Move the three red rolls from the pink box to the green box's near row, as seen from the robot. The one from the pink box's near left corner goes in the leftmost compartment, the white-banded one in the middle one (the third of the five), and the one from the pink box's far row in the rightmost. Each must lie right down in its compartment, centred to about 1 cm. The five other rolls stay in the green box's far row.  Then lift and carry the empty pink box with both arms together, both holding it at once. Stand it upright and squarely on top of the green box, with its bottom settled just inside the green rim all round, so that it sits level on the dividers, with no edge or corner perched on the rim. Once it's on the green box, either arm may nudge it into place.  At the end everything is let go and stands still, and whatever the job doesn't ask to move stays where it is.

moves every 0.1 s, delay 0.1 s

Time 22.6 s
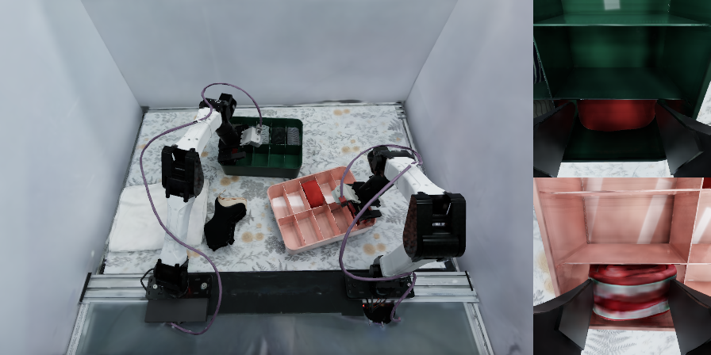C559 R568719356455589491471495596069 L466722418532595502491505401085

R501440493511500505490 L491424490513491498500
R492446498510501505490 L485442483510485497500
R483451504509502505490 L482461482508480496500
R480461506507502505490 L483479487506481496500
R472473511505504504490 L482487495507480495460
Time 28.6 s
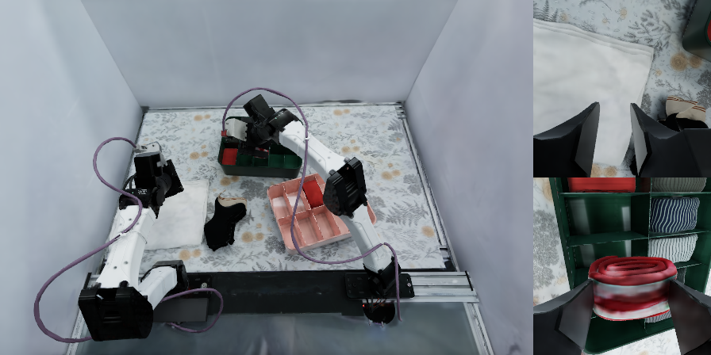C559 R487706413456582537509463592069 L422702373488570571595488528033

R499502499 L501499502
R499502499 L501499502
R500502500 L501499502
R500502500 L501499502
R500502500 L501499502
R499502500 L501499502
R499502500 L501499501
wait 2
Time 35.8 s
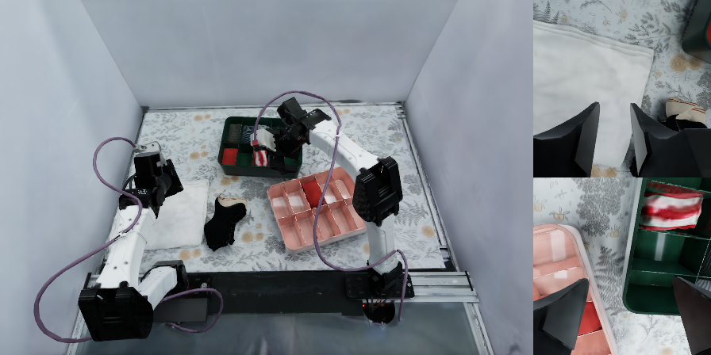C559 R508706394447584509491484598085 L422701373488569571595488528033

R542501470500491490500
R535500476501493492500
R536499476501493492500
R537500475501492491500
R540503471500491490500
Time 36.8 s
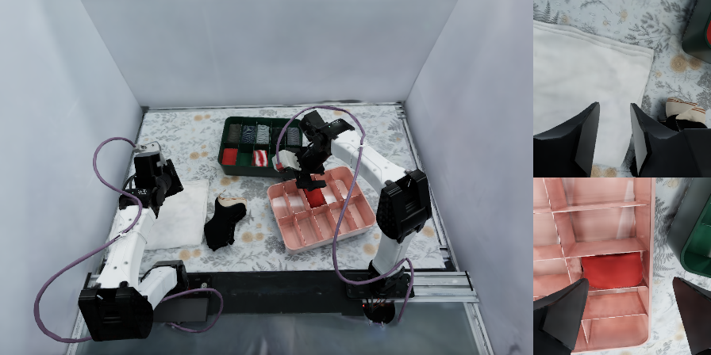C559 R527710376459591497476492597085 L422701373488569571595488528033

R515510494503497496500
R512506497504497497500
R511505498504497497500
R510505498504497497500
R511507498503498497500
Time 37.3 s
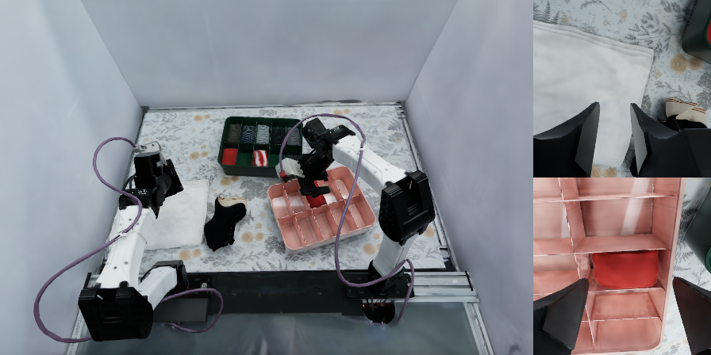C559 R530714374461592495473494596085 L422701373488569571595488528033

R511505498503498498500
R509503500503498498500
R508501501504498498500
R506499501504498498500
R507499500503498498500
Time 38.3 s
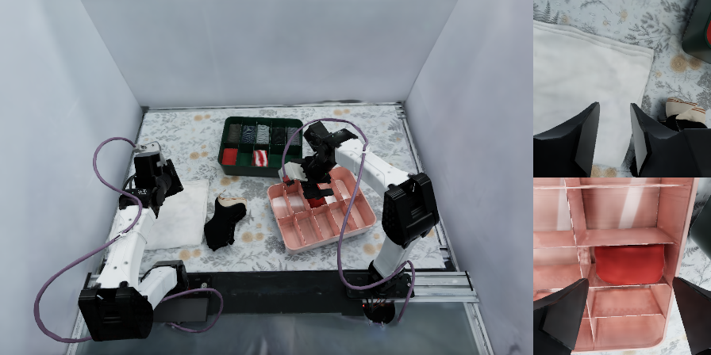C559 R532714373463593497471491595085 L422701373488569571595488528033

hold
hold
hold
R500509501
R500517502
R500525502
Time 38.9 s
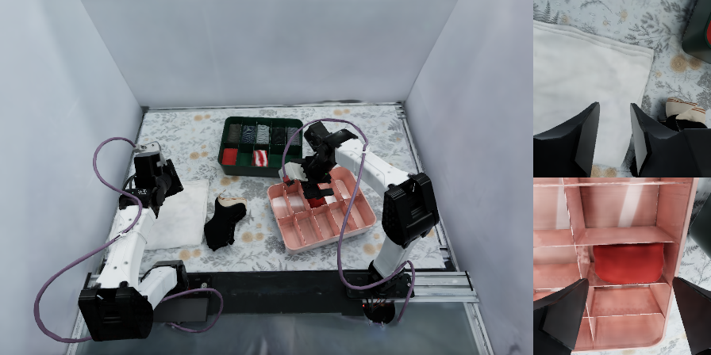C559 R533716373464593497472492596085 L422701373488569571595488528033

R499527502
R497527503
R497520504
R497518504
R497516503
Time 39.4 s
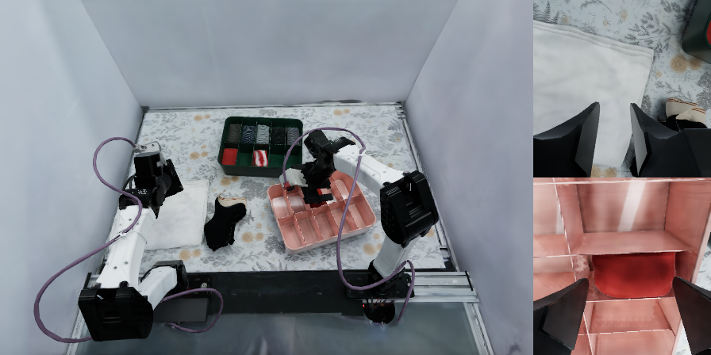C559 R533723373463593498472491596085 L422701373488569571595488528033

R498517502
R498518501
R498517501
R498516501
R498516500
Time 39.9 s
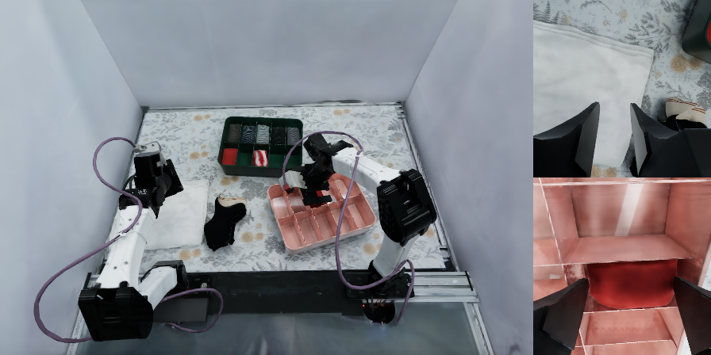C559 R533727374463593499472490595085 L422701373488569571595488528033

R498513500
R498510500
R499508500
R499507499
R499507499
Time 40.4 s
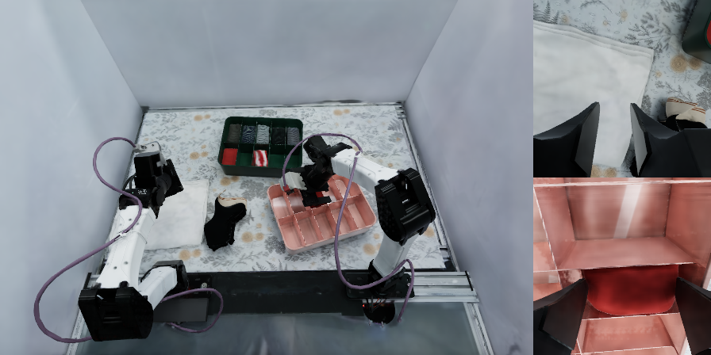C559 R533728374463593499472490595085 L422701373488569571595488528033

R499507498
R499506499
R499504499
R499501498
hold
hold
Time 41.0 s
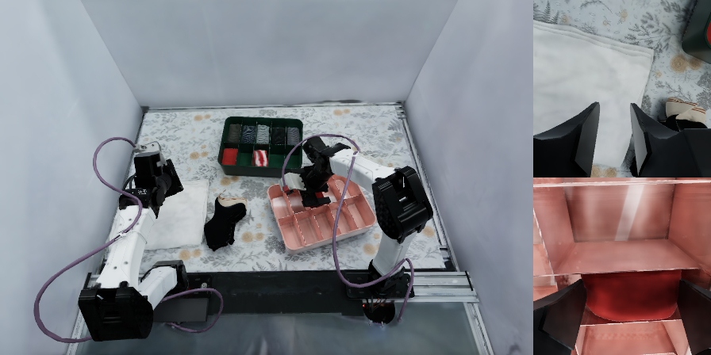C559 R533730374464593498472491596085 L422701373488569571595488528033

hold
R500501499500499500483
R500502499500499500483
R500502500500500500486
R500502499500499500493
R500495499500499500493
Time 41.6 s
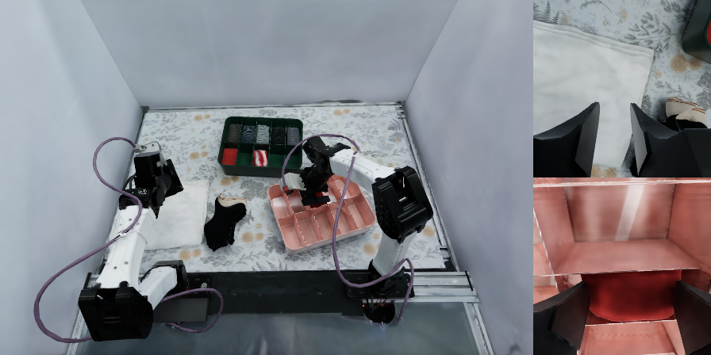C559 R533730374464593498472491596076 L422701373488569571595488528033

R499488499500499500493
R499475500
R499463501
R499450503
R499442502503500502490
R500438500
R501435498
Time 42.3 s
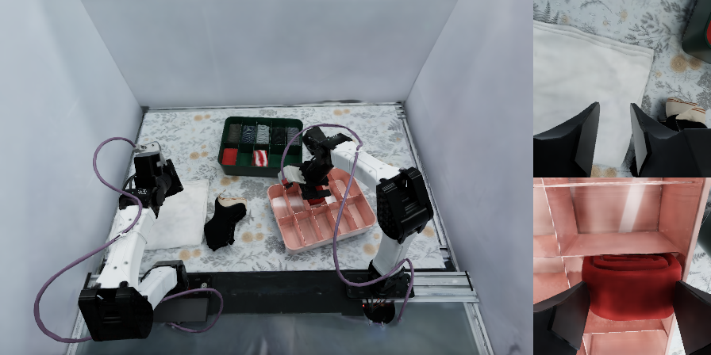C559 R532718375464593497472492596076 L422701373488569571595488528033

R496438509502504501490
R492443519502508501490
R487462529501512500490
R486484534499515499490
R486500536498517498490
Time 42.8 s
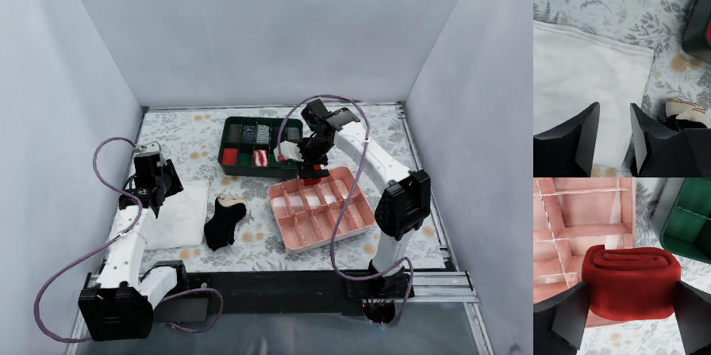C559 R527699385461592505478486597076 L422701373488569571595488528033

R492500526499514498490
R489495529502515500490
R487490533504515501490
R483489540505516501490
R486493534504514501490
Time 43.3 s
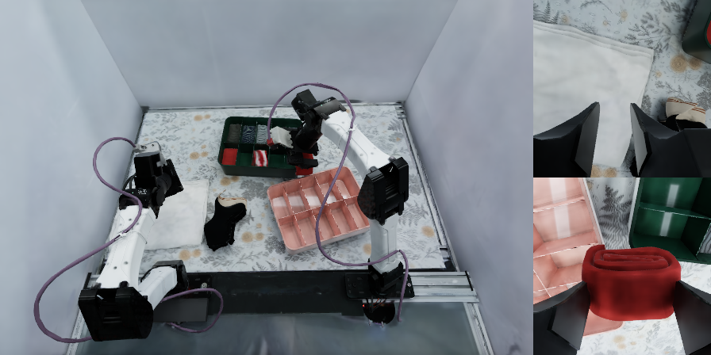C559 R522702398463592510494487599076 L422701373488569571595488528033

R490501525502512500490
R493503517501509500490
R492500517502507500490
R492500516503506501490
R493498514503505501490
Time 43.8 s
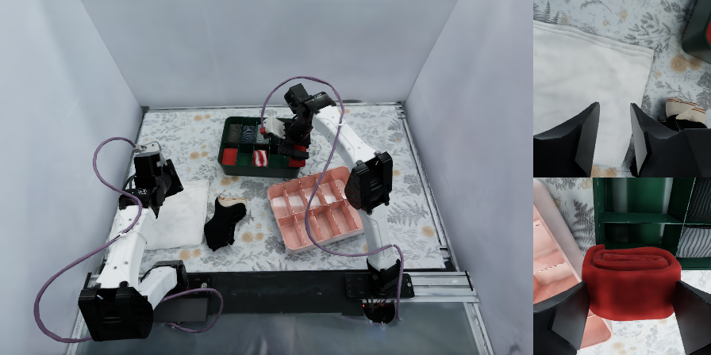C559 R520707406465593513504488599076 L422701373488569571595488528033

R494497512503504501490
R492495513504504501490
R493495513504504501490
R493495512503504501490
R493495511503503501490
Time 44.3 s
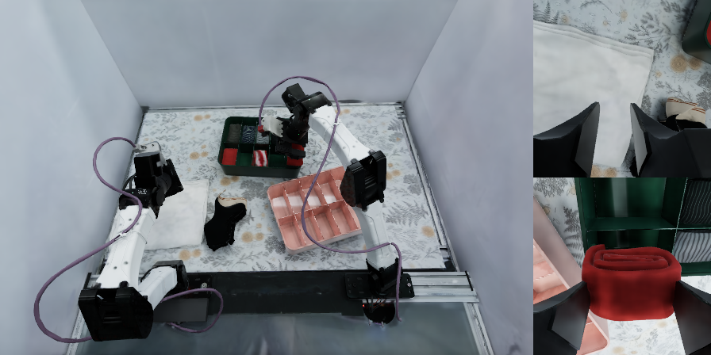C559 R518709409466593514506487599076 L422701373488569571595488528033

R494493508503503501490
R497493504503502501490
R497491502503502501490
R497491503503502501490
R497491503503502501490
R497490503503501501490
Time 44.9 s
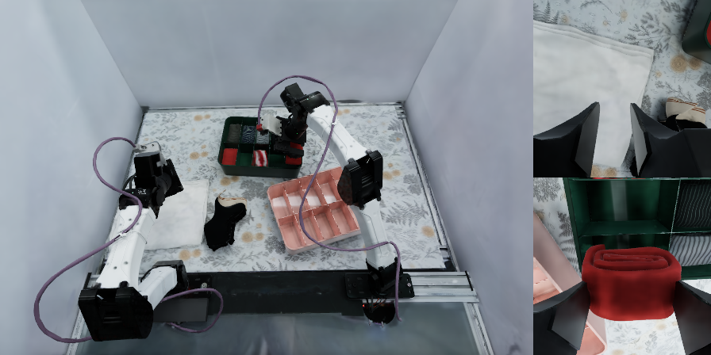C559 R518709410466593514508488599076 L422701373488569571595488528033

R497491503503501501490
R497491503503500501490
R497491502
R498493502
R499495502
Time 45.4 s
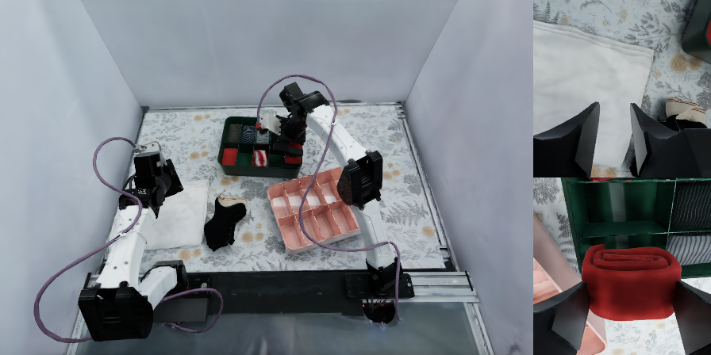C559 R517708411466593516508486599076 L422701373488569571595488528033

R500497501
R500497501
hold
hold
hold
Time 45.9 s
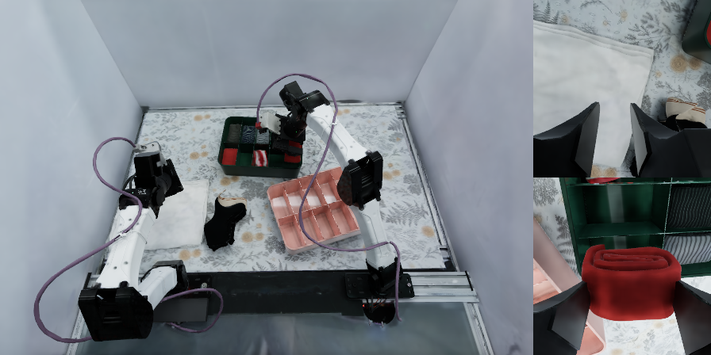C559 R517707411466592517508485599076 L422701373488569571595488528033

R501505499498500500490
R501511500497500500490
R501519500495500500490
R501526500493500501490
R500535500492500501490
R498544500490500501490
R499548500490500501490
R500547500490500501490
R502542500491500501490
R501533500492500501490
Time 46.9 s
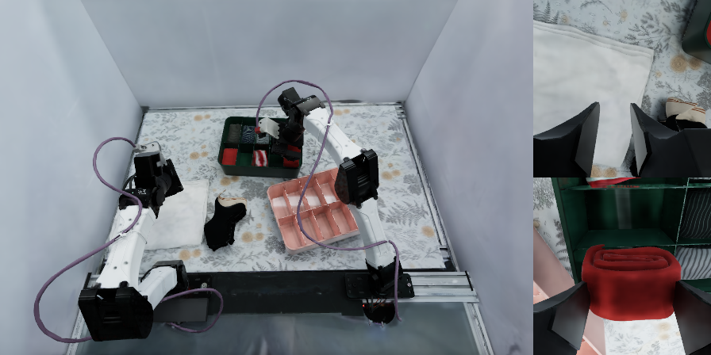C559 R516717411466593511508491599076 L422701373488569571595488528033

R501530499493500502490
R501528498493500502490
R501526499494500502490
R501527498493500502490
R501529498493500502490
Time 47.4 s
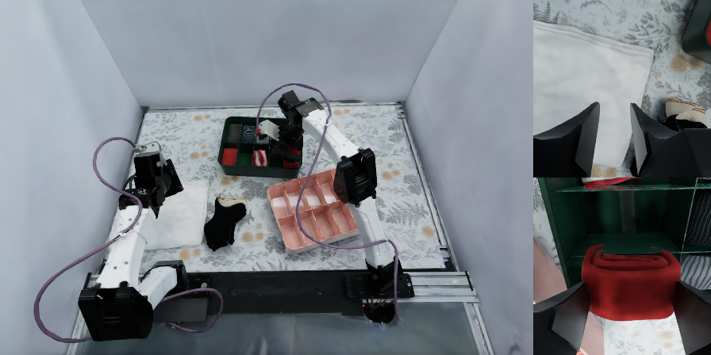C559 R516720412466593510508492599076 L422701373488569571595488528033

R501531497492500501490
R501529497493500501490
R501525497493500502490
R501521497494500502490
R501518497495500502490
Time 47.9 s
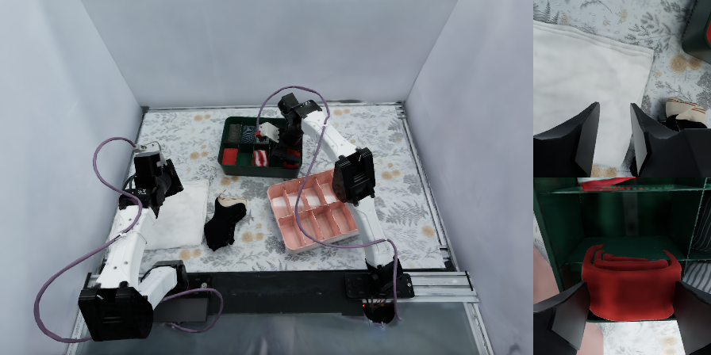C559 R516724412466594508508495599076 L422701373488569571595488528033

R501518497495500502490
R501518496495500502490
R501516496495499501490
R501512497496499501490
R501507498
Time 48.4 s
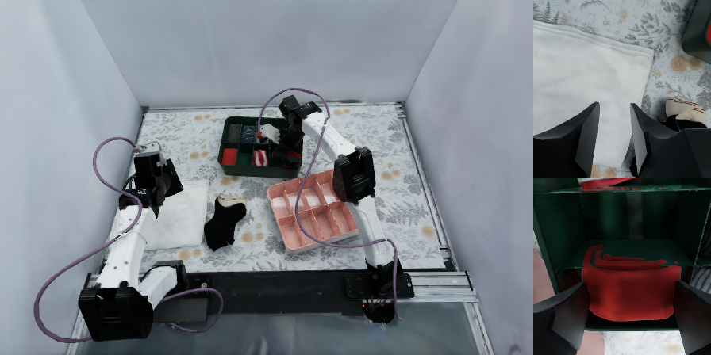C559 R516728412464593504509499600076 L422701373488569571595488528033

hold
R501496500
R501497500
R501497500
R501497500
R501497500
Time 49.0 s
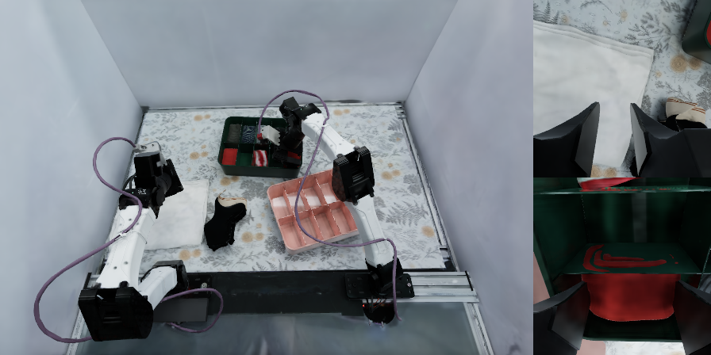C559 R516729411464593503508500600076 L422701373488569571595488528033

R501497500
R501497500
R501497499
R501497500
R501497499500501499514
R500497499500501499514
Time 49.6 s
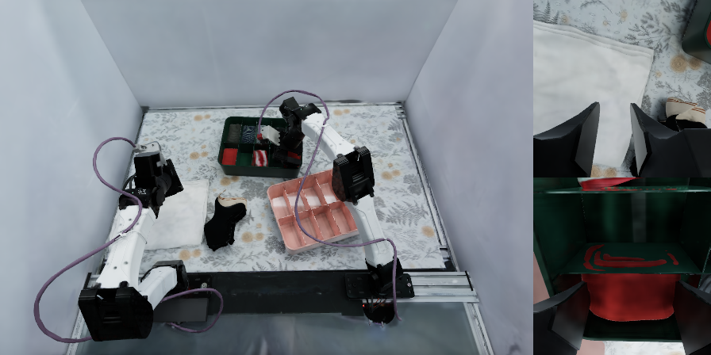C559 R516729411464593503508500600082 L422701373488569571595488528033

R500497500501501500511
R500497501
R500497500
R501498499
R501498499
R501498500
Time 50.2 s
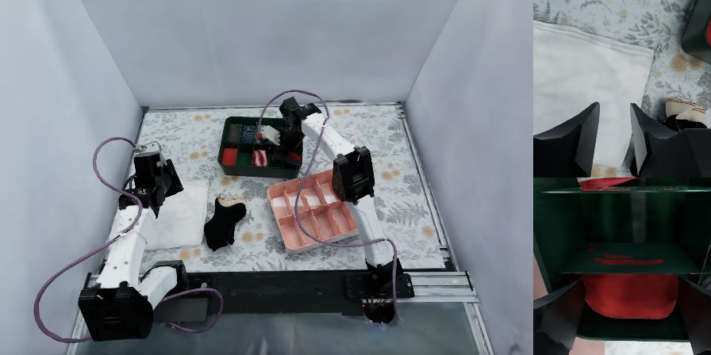C559 R516729411464593503508499600088 L422701373488569571595488528033

R500490500502500499500
R500483500504500499500
R500470500507500499500
R499458501510500499500
R500451501512500499500
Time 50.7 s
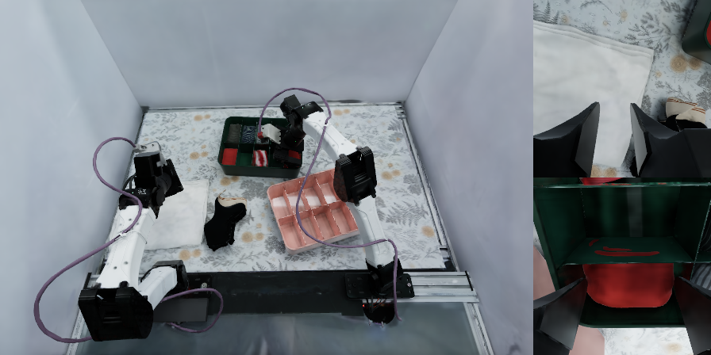C559 R518720412464593510509493599088 L422701373488569571595488528033

R499452499512500499500
R506457494511505500500
R513461490510509502500
R512476492507509502500
R517485496507513506500
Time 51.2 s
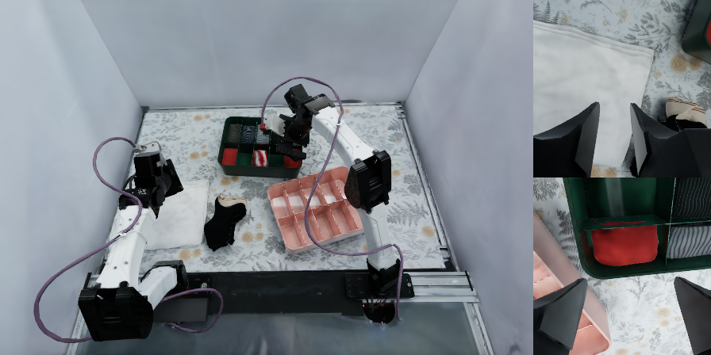C559 R522704407464591522514482597088 L422701373488569571595488528033

R522496497505518509500
R521507498502516507500
R525501501503519510460 L509501499
R523496504506520512460 L517501497
R525500497504521513460 L531502494
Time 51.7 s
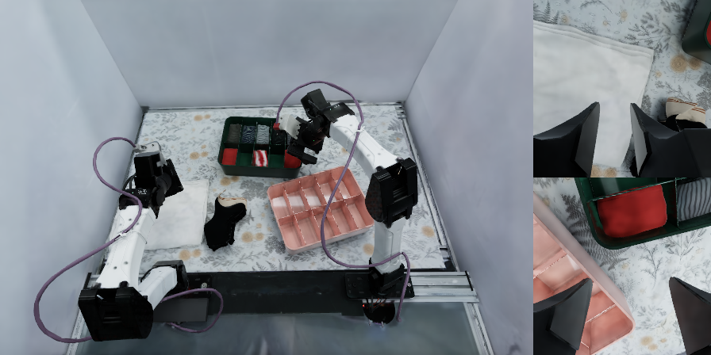C559 R534705400464589529535484592048 L426701373490569571596488525033

R524497497505520513482 L538503491
R517495502505518513487 L536503489500495499500
R514497502504516513500 L533504488500493499500
R514499502503516512500 L532504488500491500500
R516501500503516512500 L534504488500491500500
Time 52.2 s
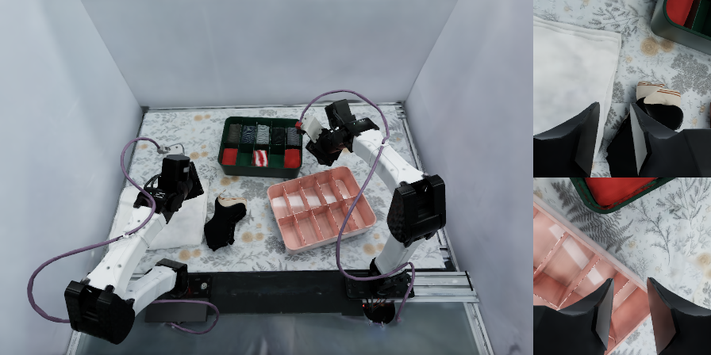C559 R543704395463584539555486582033 L442702370494569572597487521033

R510500502503512510500 L523503492500491501500
R510499502503512510500 L521501493501490500500
R511498503503512510500 L523502493501490501500
R516501500502514511500 L532501491502492501500
R512500502502511509500 L525501493501493501500
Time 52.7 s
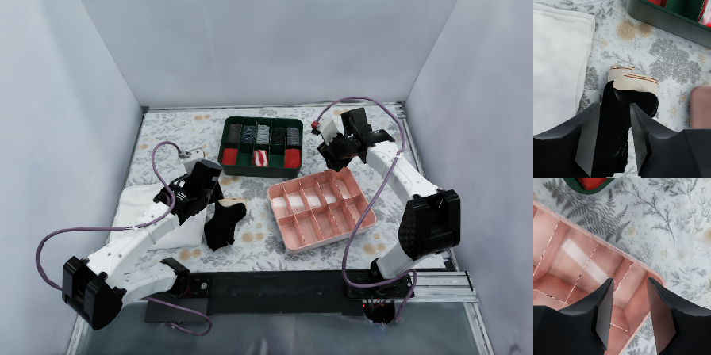C559 R552704390464580547571491570033 L459703365494571571597487520033

R512499502503511509500 L522502493501491501500
R512499501503511510500 L523501493502491501500
R517502498502513510500 L532501492502492502500
R513500501502511509500 L524502493502494502500
R513499502503511509500 L521502494502493502500
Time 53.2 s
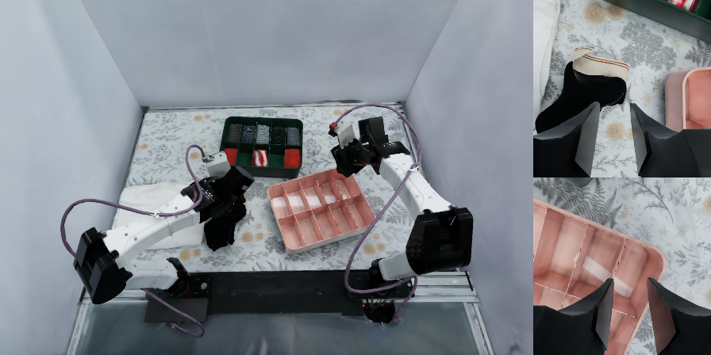C559 R560704386466577554581496558033 L474704362494572570597487522033

R513500501503511510500 L522501493503493502500
R518502498502513510500 L531500492503493502500
R514500501502511509500 L524502493503495502500
R514499502502511509500 L521503494503494503500
R515500501502511509500 L521502494503494503500
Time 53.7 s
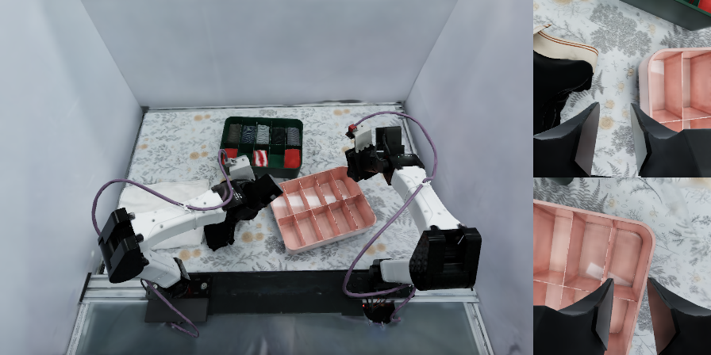C559 R567704382468574560589502545033 L487705359493572569596486524033

R518503499502512509500 L527500494503494503500
R515501500502510508500 L523502493503495503500
R508506503502507507500 L511508495503495504500
R504511505502505506500 L503511498503495504500
R502516506502503505500 L501513499503496504500
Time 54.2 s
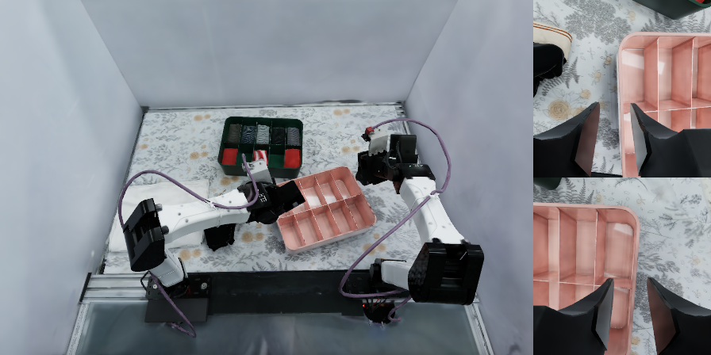C559 R573705379471572563594507534033 L497707357493572569595485526033

R502515506502503505500 L501512500503497504500
R501509509503502504500 L501509501504497503500
R501505510504502503500 L502507502505498503500
R500504510504501503500 L502506502505498502500
R501506509503501503500 L503505502505498502500
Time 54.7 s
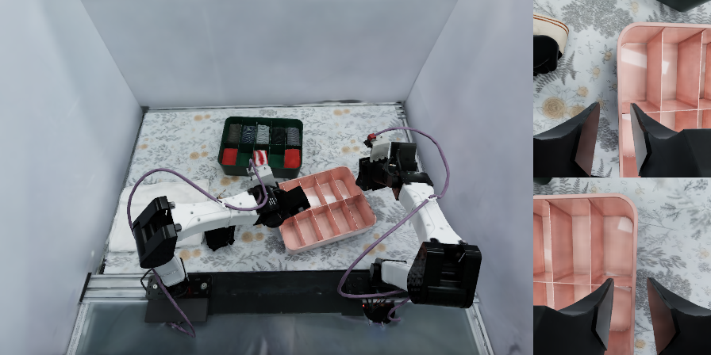C559 R574711377472572564595510530033 L500712356490573568596488527033

R501507509503502503500 L503505502505498502500
R501506509503502503500 L502504503505498502500
R500504509503501503500 L500502503505498502500
R500500510503500502500 L498499503505498501500
R500499511503500502500 L497497503505498501500
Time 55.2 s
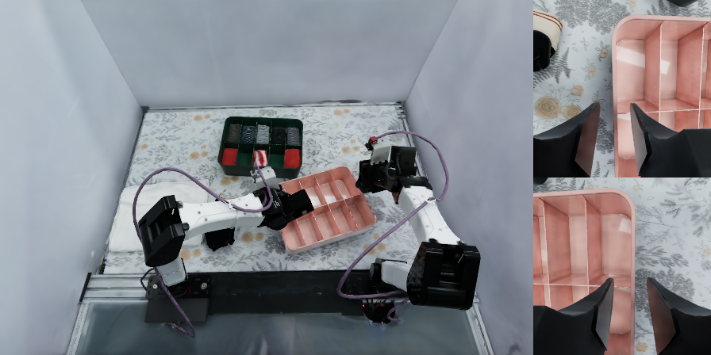C559 R575713377472571565595511528033 L501714356490573568595488527033

R499499510503500502500 L497497503505498502500
R499499510503499502500 L496498503505498502500
R499500508 L496498502504499502500
R499502506 L496499502502499502500
R499503503 L496501501
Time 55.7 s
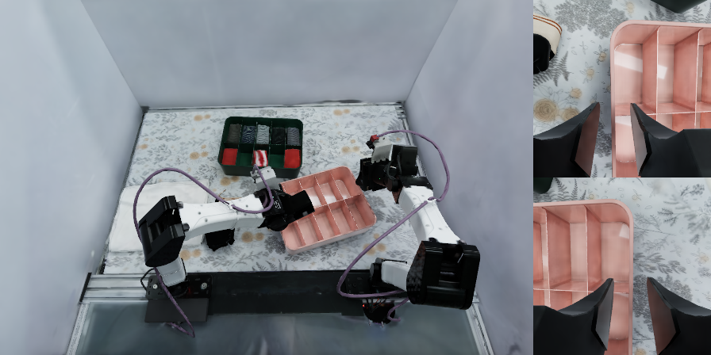C559 R574712379471569567595512529033 L501713357489570571595487528033

R500502501 L497502500
L497502499
L498502499
L498502499
L498502499
L498502499
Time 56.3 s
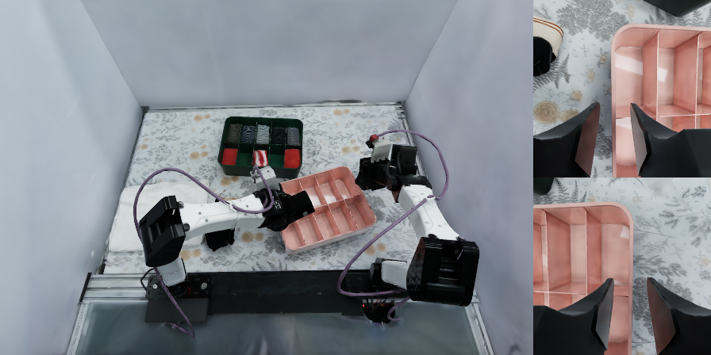C559 R574712380470568567595512529033 L501713357488569571595487528033

hold
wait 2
R500508498 L501508499
R499516497 L502516499
R498526497499501500489 L503526499500500500489
R498530498500501500489 L504534500500500499489
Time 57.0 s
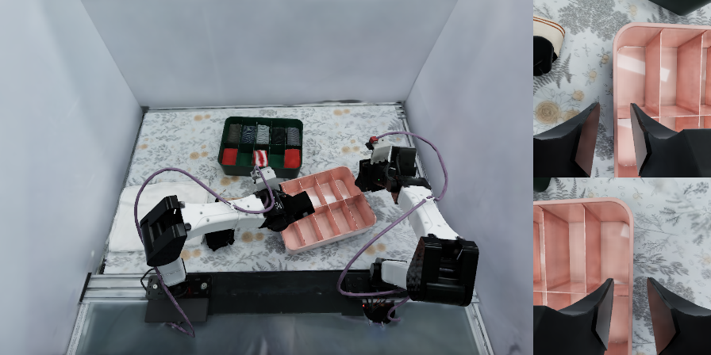C559 R574718378470570565595513529027 L500718356487570570595490528027

R498527502501501499492 L506533501501500498492
R498523505 L508529502501500497500
R499511507504501499478 L509517502502500496478
R499504508504501499478 L508509502502500496478
R499498507503501499487 L506503501502500496486
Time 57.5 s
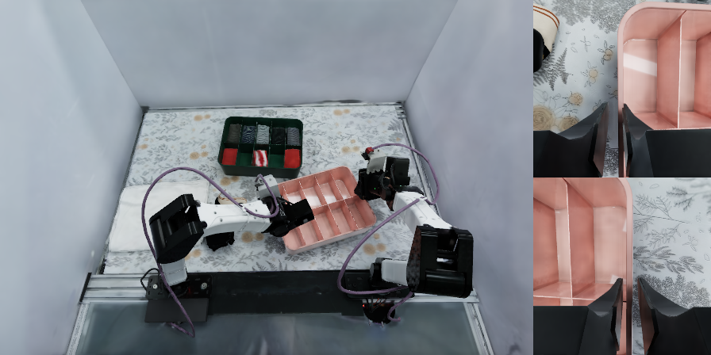C559 R574725377470570564595514529004 L501725357487570571596490528003

R500498506503502499500 L502503500
R500498506503502499500 L502503500
R500498506503502499500 L502503500
R501498505 L502503500
R501498504 L502503500
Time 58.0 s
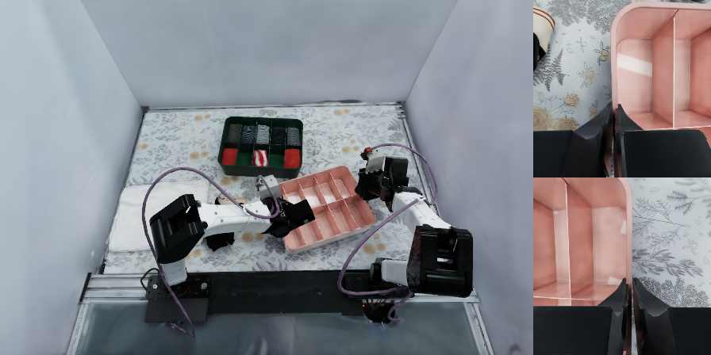C559 R574725378471570565595512530003 L501725357487569572596490527003

R502488503 L502493500
R502479503 L502484499
R502461502 L502465499
R502443502 L501447499
R501427502 L501430500
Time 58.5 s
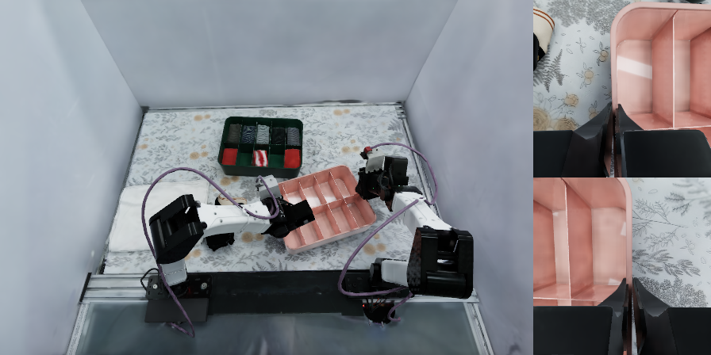C559 R574721378473570566595510528003 L502722357487568572595489528003

R498421500 L498422499
R495423499500500503498 L494422500
R493427497499500503498 L492424500497501499498
R486442502498502504498 L484439510497503500498
R481456509498504504498 L478452520497506500498
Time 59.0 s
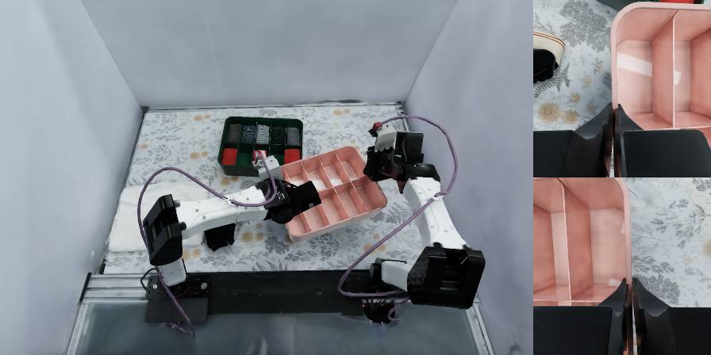C559 R575695381475569568596508528003 L503698360487567573595487528003

R477471513497505505498 L473465525496507500498
R477482516497506505498 L473476531496508500498
R479485519499507503498 L476483535498509499498
R479486521500507502498 L477487538499509499498
R479486525502508502498 L476488541501509498498
